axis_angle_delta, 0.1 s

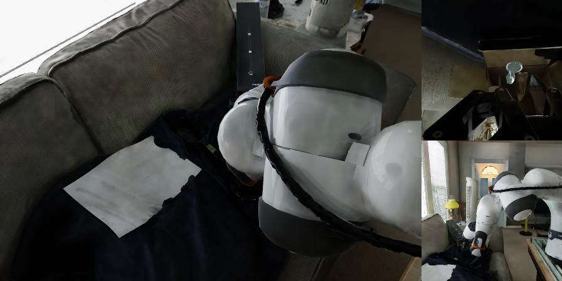R 648 -239 138, 44 -65 -62, 83 56 -1, 33. Camera 213 398 818, 46 -48 -74, -72 -69 0

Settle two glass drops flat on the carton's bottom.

position: 0.0 0.0 0.0; rotation: -0.71 -0.39 -0.58 0.2; gripper: 3.3
